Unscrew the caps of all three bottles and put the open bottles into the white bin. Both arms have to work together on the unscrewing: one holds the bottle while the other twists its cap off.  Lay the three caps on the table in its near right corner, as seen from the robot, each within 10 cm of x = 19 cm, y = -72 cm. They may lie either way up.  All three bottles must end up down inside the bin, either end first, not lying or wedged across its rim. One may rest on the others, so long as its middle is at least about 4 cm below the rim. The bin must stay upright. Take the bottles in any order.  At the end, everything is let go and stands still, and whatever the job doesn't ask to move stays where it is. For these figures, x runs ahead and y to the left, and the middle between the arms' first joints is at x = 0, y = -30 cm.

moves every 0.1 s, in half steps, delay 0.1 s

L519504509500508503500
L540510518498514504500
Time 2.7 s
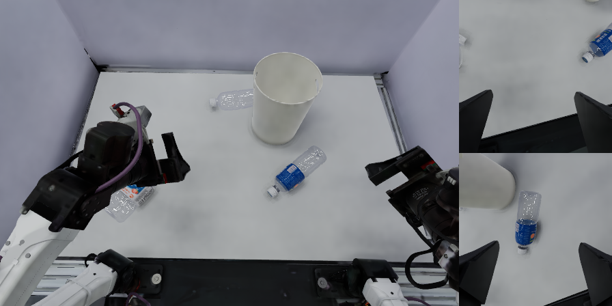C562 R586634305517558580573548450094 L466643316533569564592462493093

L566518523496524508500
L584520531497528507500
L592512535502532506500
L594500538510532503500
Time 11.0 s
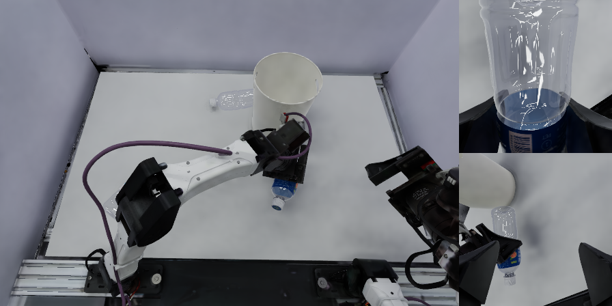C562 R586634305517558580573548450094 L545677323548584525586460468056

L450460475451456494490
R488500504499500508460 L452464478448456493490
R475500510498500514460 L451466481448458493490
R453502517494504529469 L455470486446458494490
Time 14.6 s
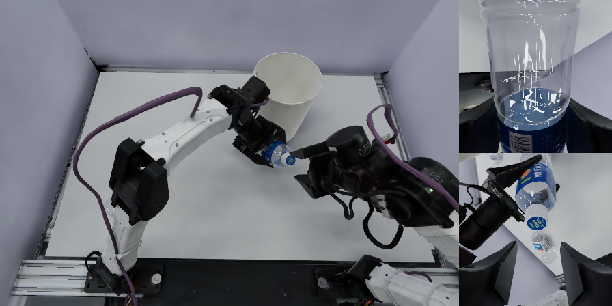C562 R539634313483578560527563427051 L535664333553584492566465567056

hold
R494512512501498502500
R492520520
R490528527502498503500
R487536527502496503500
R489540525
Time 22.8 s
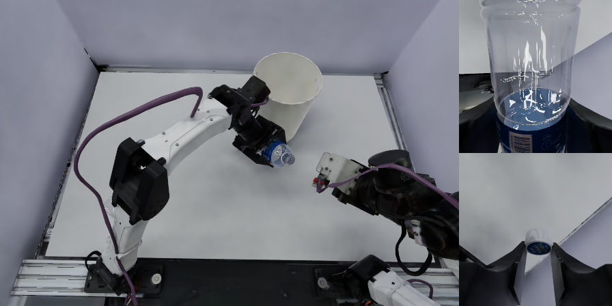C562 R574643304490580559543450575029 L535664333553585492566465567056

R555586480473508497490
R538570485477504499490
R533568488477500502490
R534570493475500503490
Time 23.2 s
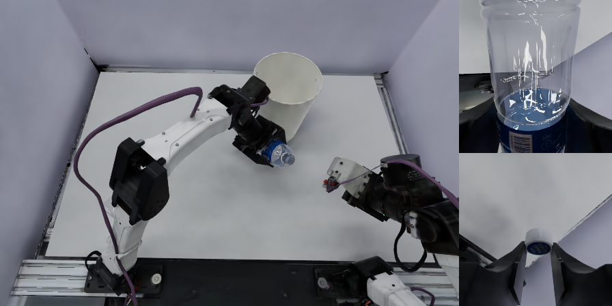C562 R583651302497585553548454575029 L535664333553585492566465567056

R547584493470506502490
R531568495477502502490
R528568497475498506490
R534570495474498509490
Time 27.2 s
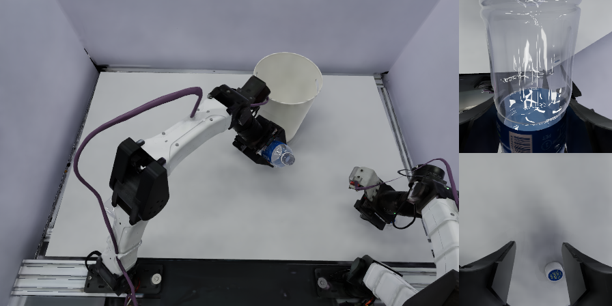C562 R597686304469588536557487581055 L535664333553584492566465567056

R426460541534494523500
R439462539531496519500
R436454541534494523500
R435450543535494524500
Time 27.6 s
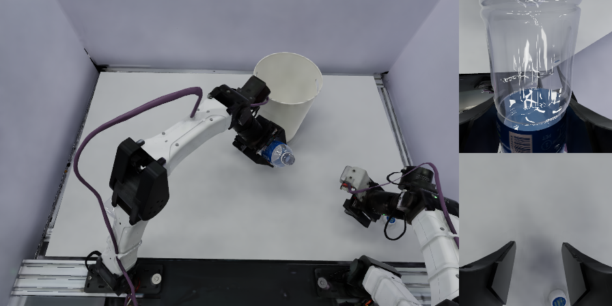C562 R586683307457579544554483582055 L535664333553584492566465567056

R444454538531494519500
R438446540534492523500
R433438541538490525500
R423430544543486528500
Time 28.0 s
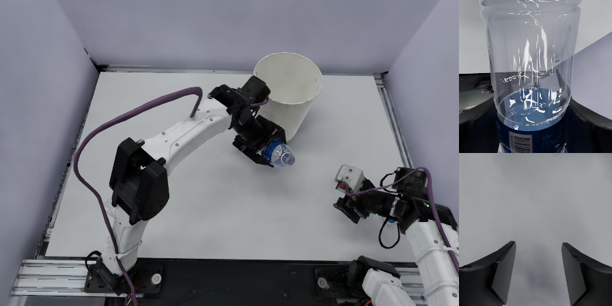C562 R576679311447568551552478583055 L535664333553584492566465567056

R418420544546484533500
R420412543547484535500
R420408543546482536500
R425402540546482536500
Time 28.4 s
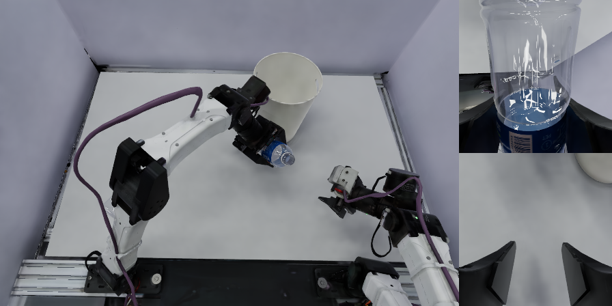C562 R564672314433550555548472583055 L535664333553584492566465567056

R427398538547482538500
R434394531548482539500
R439388525550482538500
R446378517553484538500
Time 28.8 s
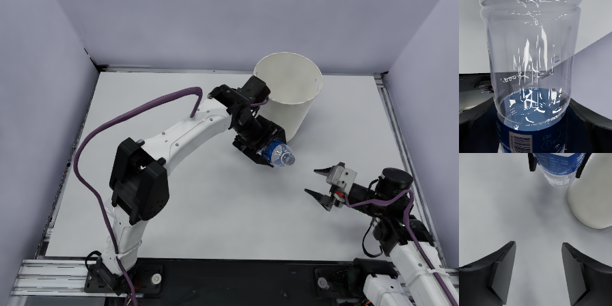C562 R553664317420528554544467583055 L535664333553584492566465567056

R451370511555484539500
R442368505554484537500
R434366504552484534500
R441386511543490525500
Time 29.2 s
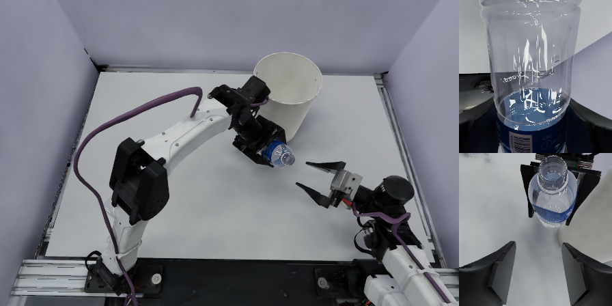C562 R545653317412505548542459581055 L535664333553584492566465567056

R462412520530500518500
R484432526522512514500
R491438529518514511500
R490442530517514510500
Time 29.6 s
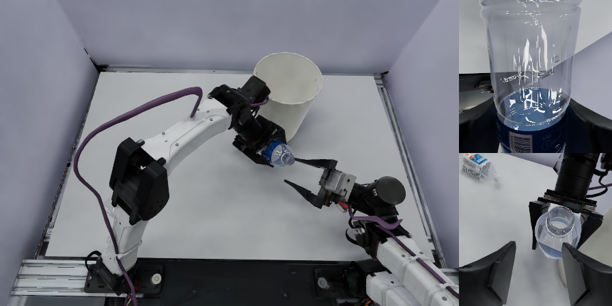C562 R537648316408496540537455581055 L535664333553584492566465567056

R491446531514514509500
R491446531513514508500
R494446529513514508500
R497446527513512508500 L505500496
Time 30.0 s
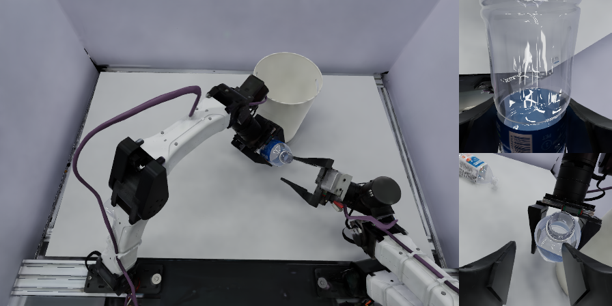C562 R535648317409495541538454580055 L534664334553585493565465567056

R499448523513512508500 L505500494
R501448522513512508500 L505500494
R501450522512512506500 L505500494
R501450522512510506500 L505500494
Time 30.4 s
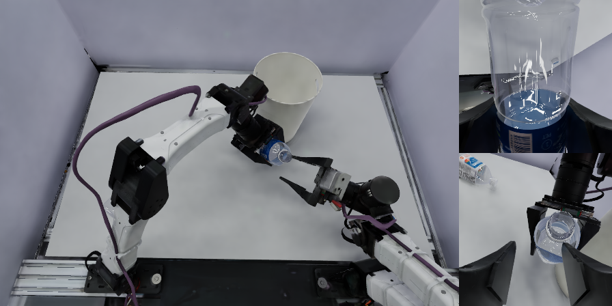C562 R535647318409494541539454580055 L534664334553585493565465567056

R502454520510510507500 L504500495
R505464516509508506500
R504480509505506504500 L496500505
R504490505 L491502511
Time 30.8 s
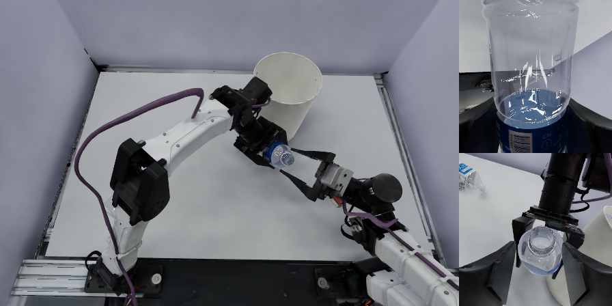C562 R535642320411491544542451576055 L536664332553584492567465566056

R501494502 L493502510
R500496500 L493502507
R500496497 L495502506
L495504506
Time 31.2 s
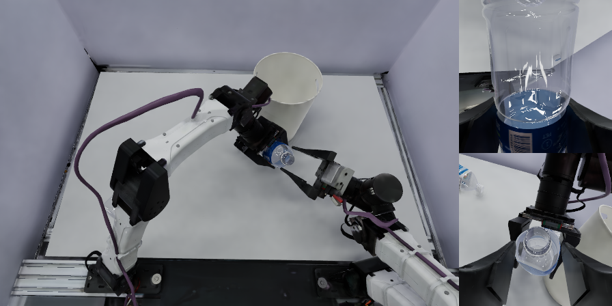C562 R535642321411490545544451575055 L536664332553584492566464566056

L495502506
L495502504
L497502502
hold
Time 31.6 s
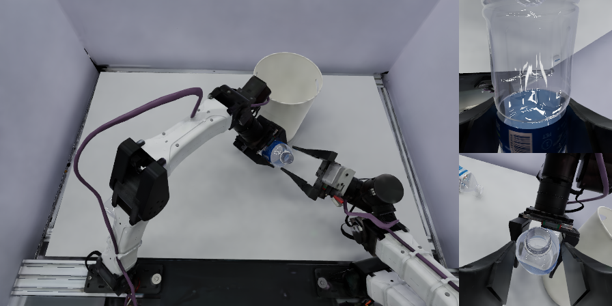C562 R535641321411490545544451575055 L535664333553584492566464566056

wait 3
R484496505
R470490510
R471492511
R486500515
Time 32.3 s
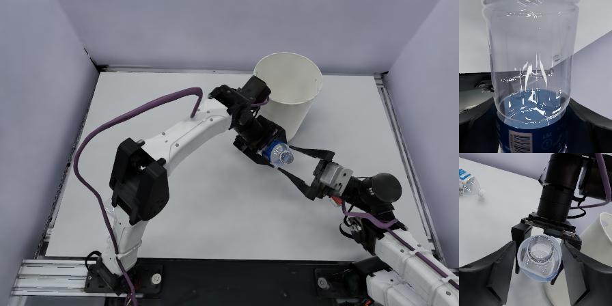C562 R532639320410489542542450576055 L535664333553584492566464566056

R503510515496508498500
R505510511496506498500
R505510511498506497460
R504510509498504497460
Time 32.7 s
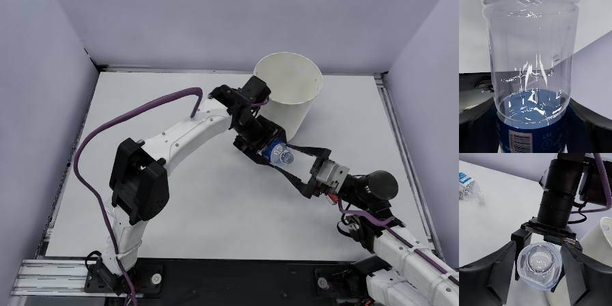C562 R531638321410489543542451576049 L535664333553584492566464566056

R503510508499504498460
R501508504499502498478
R501508504499502498478
R501508504499502498479
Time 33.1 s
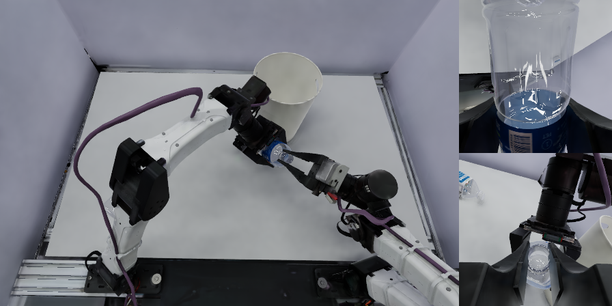C562 R531639321411489544543451576023 L535664333553584493566464566056

R502508503
R502508503
R501506502 L500500497499502498538
R501506502 L500500497499502498538
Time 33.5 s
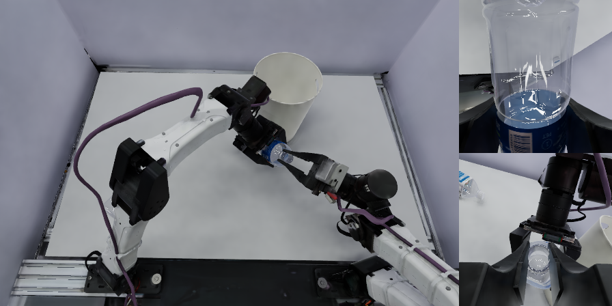C562 R531639322411489544543451576023 L535664333553585493566464566057

R501506502 L500500497499502498535
hold
R498496494
R498494494
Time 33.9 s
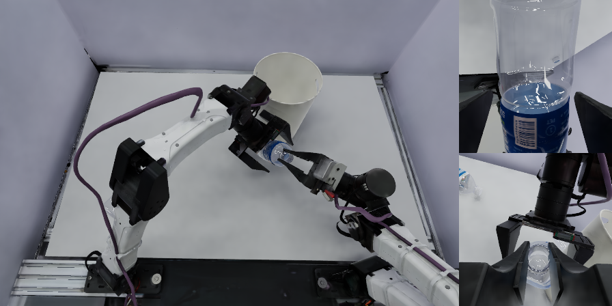C562 R531640323412491546544451575023 L535664333553585493566464566093

R498494494
R498496494
R497494492
R497494492 L486484501
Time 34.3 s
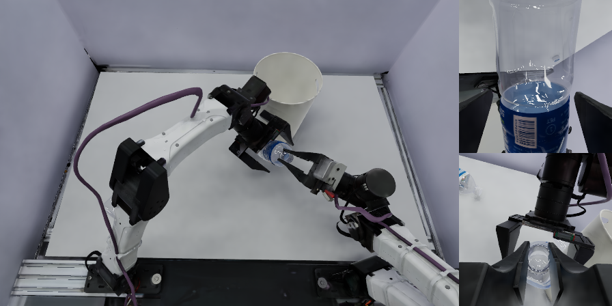C562 R531640323412491546544451575023 L535664333553584492566464566093

R498496494 L474466502
R501484504496498501490 L458442501
R502474513491500501490 L450420499
R502464520486500501490 L450406496
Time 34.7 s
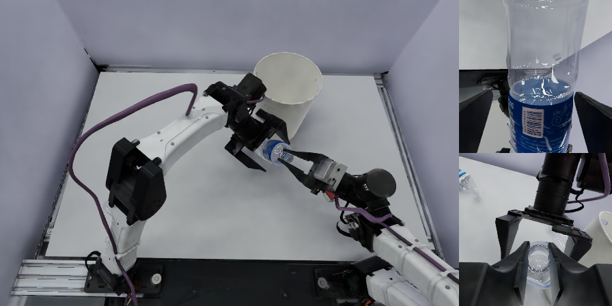C562 R531640322411490545544451575023 L531661333553585491566466567093

R519434516472502498490 L448396469508504494500
R536416506456504497490 L442396441511504492500
R547396493449512498490 L437402413511504492500
R556390496446526497490 L429414396509504496500
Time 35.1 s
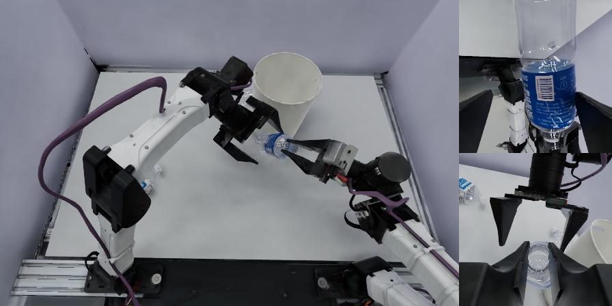C562 R532628323410494542541458581023 L524645331557582497563458565093

R553408516452536495490 L440448410
R542428524455534496490 L459482433496504505500
R528458524452528495490 L479502461497504502500
R521490522458522496490 L492520476495504506500
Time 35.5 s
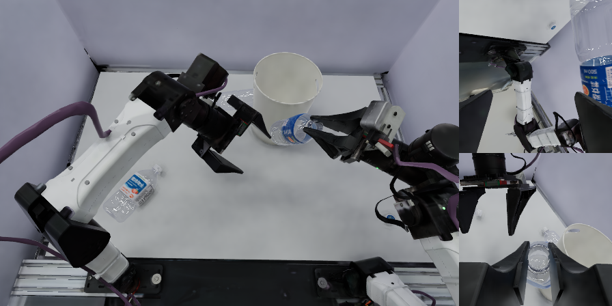C562 R538605322415498553550466579023 L514632318560580502561452563094

R517482530462522498490 L499518486496504505500
R510476535464520499490 L505510494
R507442537471520501490 L506508495
R507448530478516501490 L506508495
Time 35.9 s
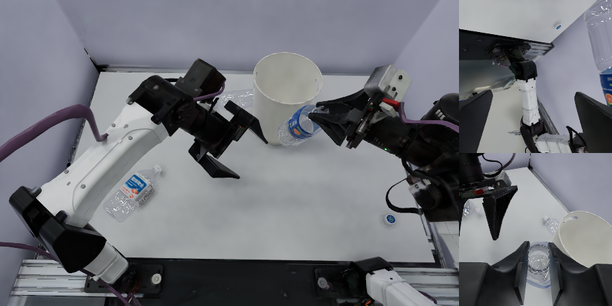C562 R540601327420507559556477579023 L513633316559581500562454564094

R500460534480512502490 L506508495
R496470545475510503490 L505508496
R489460560476510505490 L504508499
R490468547481508504490 L502508503
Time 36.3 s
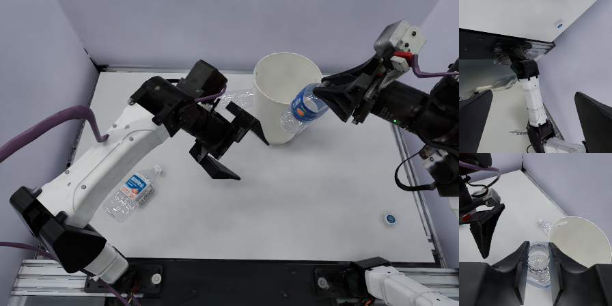C562 R540590335423510563561482577023 L513633315559581500563454563094

R491476549481506504490 L501508504
R493478555482506506490 L501508504
R488468573485504506490 L501508504
R492482557486504505490 L501508504
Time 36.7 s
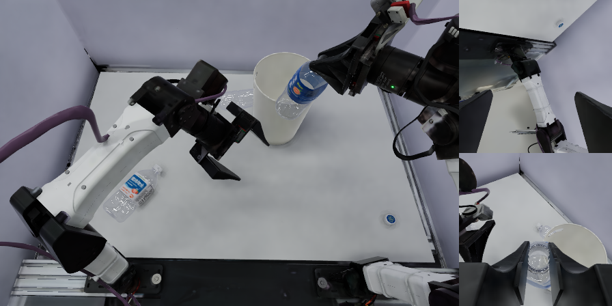C562 R538584344424511564563488577023 L513633315559581499563454563094

R497492561486504505490 L501506504
R503494562487502507490 L501506504
R505480578490502507490 L501504504
R507488564492502506490
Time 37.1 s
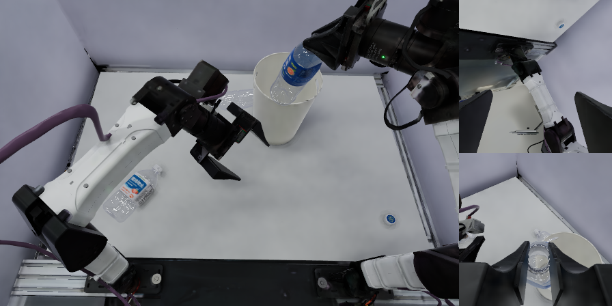C562 R536581355424512564564492577023 L513634315559581499563455563094

R512500561489500505490
R515506551489500505490
R518496551495498506490
R518498549495498506490
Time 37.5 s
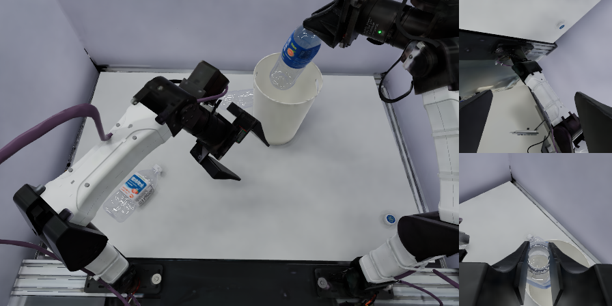C562 R537581365425512565565495576023 L513634315558581499563455563094

R513504538494498505490
R513502528494498505490
R511500519492498503490
R512500513492498503490
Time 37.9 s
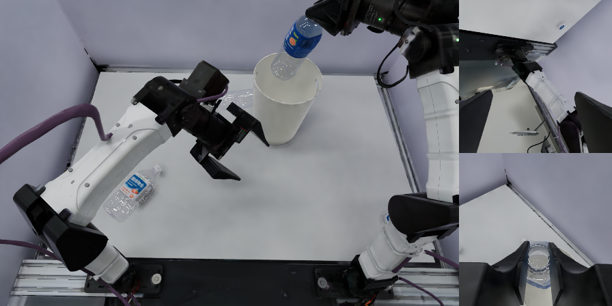C562 R540581374425511566566496575023 L513634315558581499563455563094

R514502512492500503490
R513510511491500504490
R513510511490500503490
R512506513491500504490
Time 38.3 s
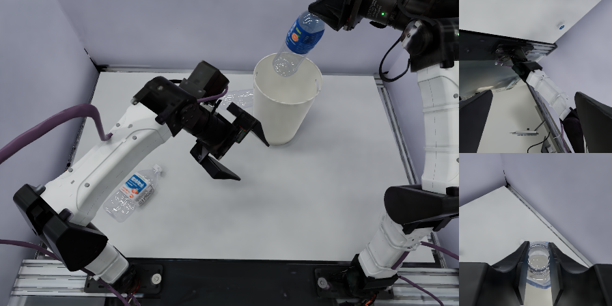C562 R542580376425510566566497575023 L513634315558581499563455563094

R510504510492500503490
R508510504492500503490
R504508499491498501490
R503506498494498502490
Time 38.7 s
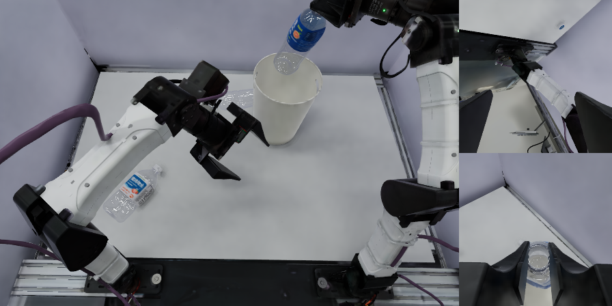C562 R543580378426510566566498575023 L513634315558581499563455563094

R503506498494498502490
R505510496494500502490
R504510499493500500490
R503508498
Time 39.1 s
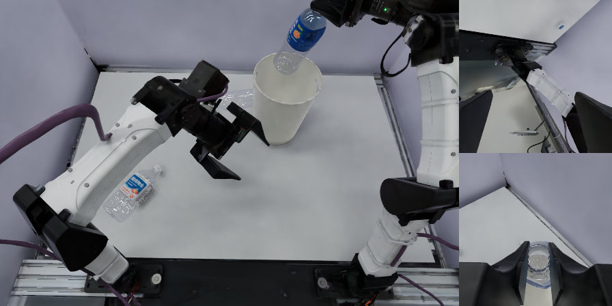C562 R543580378425510565566499575023 L513634316558581499563455563094

R501498494
R500496497
hold
hold
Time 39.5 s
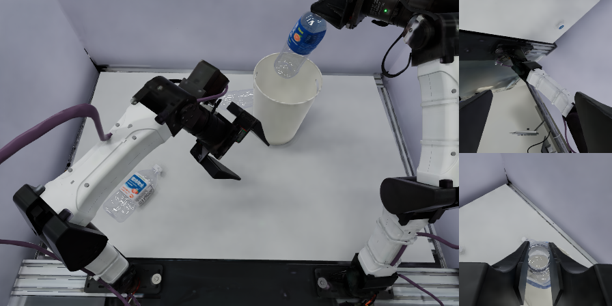C562 R543581378425512565566501575023 L513634316558581499563455563094

R500496500
hold
hold
R500502503
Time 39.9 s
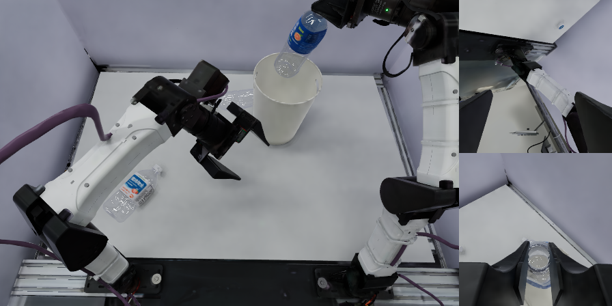C562 R543580378425512565566501575023 L513634316558581499563455563094

R500502503
hold
hold
hold
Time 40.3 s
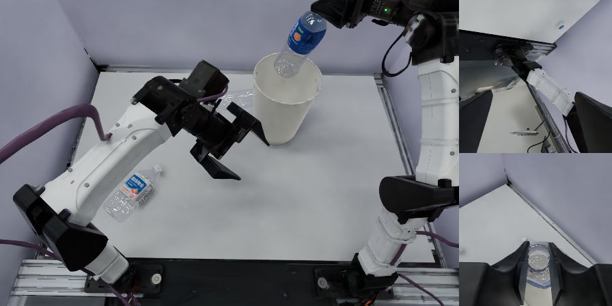C562 R543581378425512565566501575023 L513634316558581499563455563094

hold
R492518506498498497508
R484536512495498494500
R475564520492496489500
R468590528488494484500
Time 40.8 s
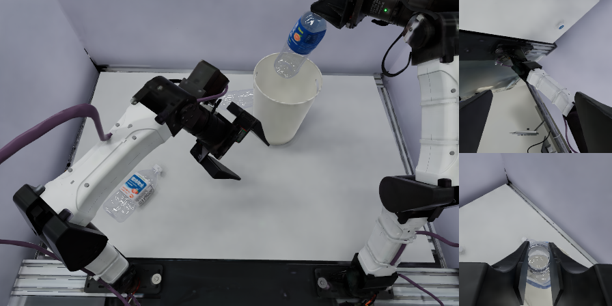C562 R543581378425512565566501575023 L513634316558581499563455563094

R465606533486494481500
R462616533486494481500
R465618530488494479500
R468612528490494480500
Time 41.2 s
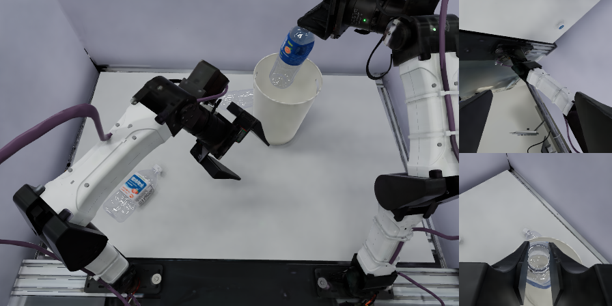C562 R538594382424522561563503578023 L513634316558581499563455563094

R470596524497492482500
R471594521500490483500
R471598521501490484500
R472598520502488486500
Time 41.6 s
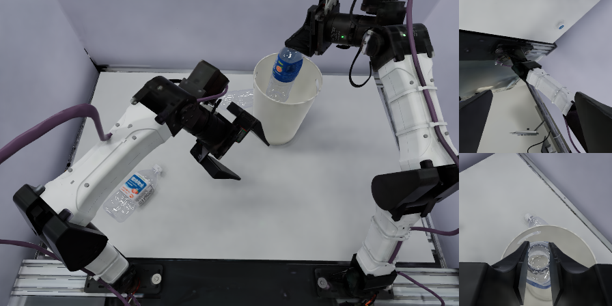C562 R535607384423530556560504580023 L513634316558581499563455563094

R474598519505486489500
R477590516507486490500
R479594512507484493500
R477592506509482496500
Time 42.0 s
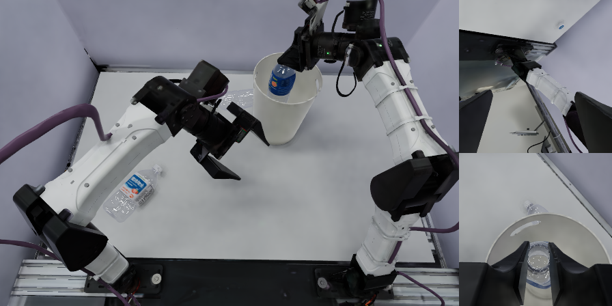C562 R533624386423537552557504582023 L513634316558581499563455563094

R478590504510480497500
R480590500510480497500
R483580500513478501500
R483568500513480501500
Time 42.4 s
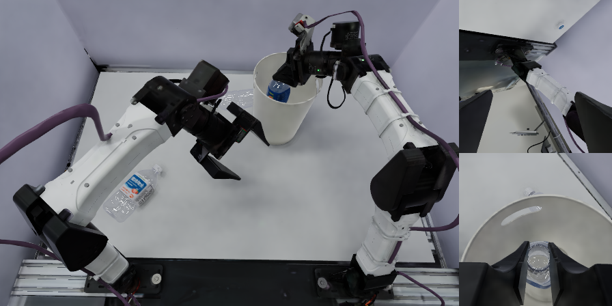C562 R532639386421540546552505585023 L513634316558581499563455563094

R486558501511484502500
R486550498510486500500
R488534497508488501500
R490522497508490501500
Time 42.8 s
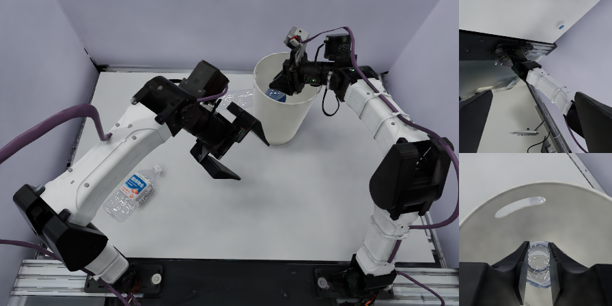C562 R531647386418538543548503588023 L513634316558581499563455563094

R490516497506492501516
R492518496503492500516
R493518493502494499512
R493520493502494499500
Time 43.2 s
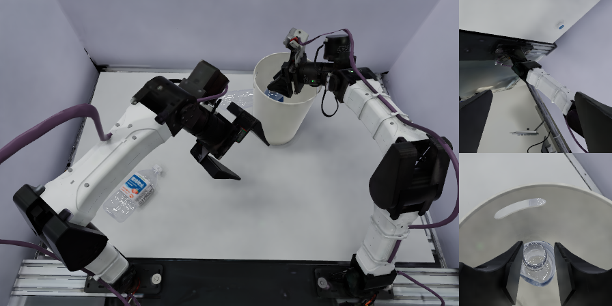C562 R531647386417537543546501589038 L513634316558581499563455563094

R495518494
R495514494
R513488488
R531470482
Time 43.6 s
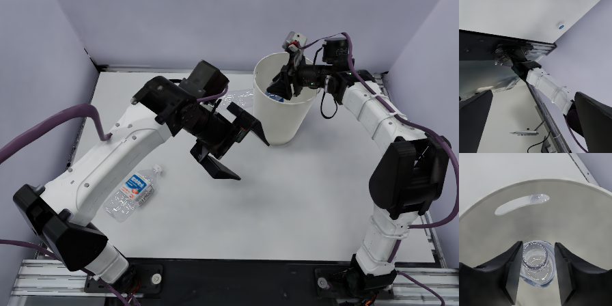C562 R530649386417537541544500590038 L513634316558581499563455563094

R538436457493500497500
R542402432487502492500
R539372400487502485500
R524370414498500487500
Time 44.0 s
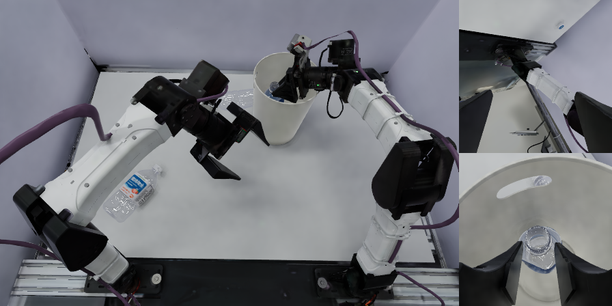C562 R535648382417541538544505590038 L513634316558581499563455563094

R524372394500500483500
R523414412495502484540
R523448429493504483540
R520464449493506487540
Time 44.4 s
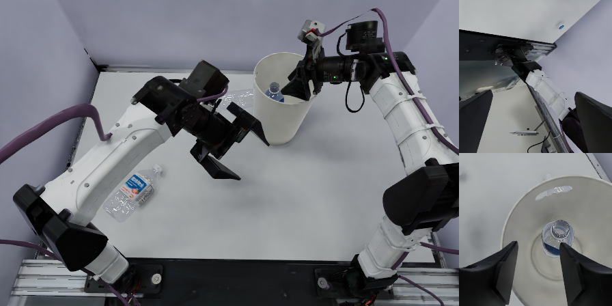C562 R537632371419545537542503591063 L513634316558581499563455563094

R517470458496506488518
R515462462500506490513
R513454463504506492500
R512448462507506493500
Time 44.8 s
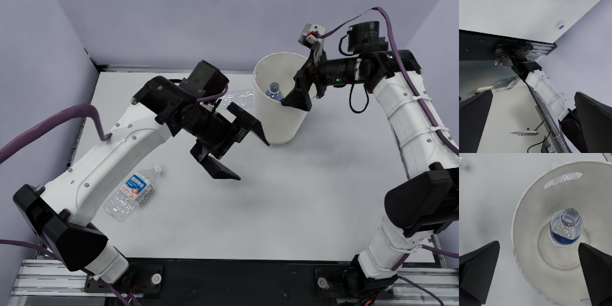C562 R539633367421550535543506590093 L513634316558581499563455563094

R510450466505504494500
R509458471505504494500
R505468476504504495500
R506468481504504495500
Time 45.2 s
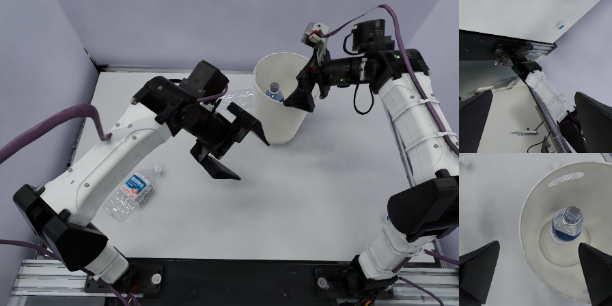C562 R539631365421550536543504590093 L513634316558581499563455563094

R504468482505504496500
R504468482505504496500
R504468485505504496500
R503472488
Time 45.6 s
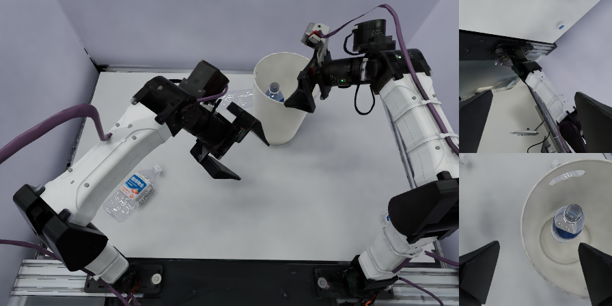C562 R540630364422551536544503590093 L513634316558581499563455563094

R502482496
R501496502
R500506503
R500508503
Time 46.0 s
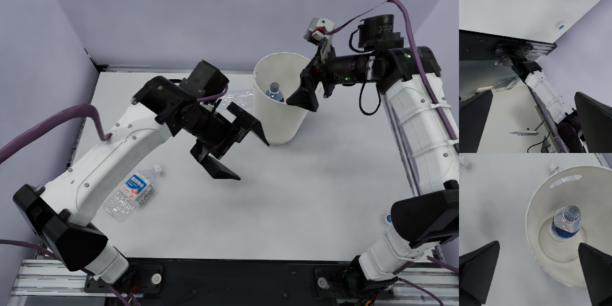C562 R540626362423551539545500589093 L513634316558581499563455563094

R500508503
R500508503
R500508503
R500506503
R500506503
R500506503
R500506503
R500506503 L496512522498492501461
R500506503 L492522547500484503461
R500506503 L486536569500478507472
